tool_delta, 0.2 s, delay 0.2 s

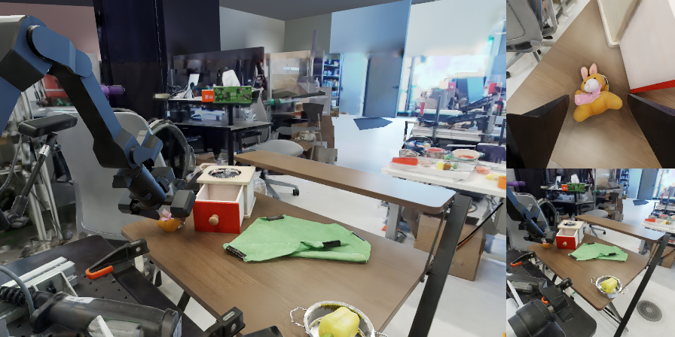R -213 329 690, 22 81 54, 95 -7 -29, 72. Camera 368, 0 28 96, 100 0 0

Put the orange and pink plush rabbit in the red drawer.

R501499518501500499500
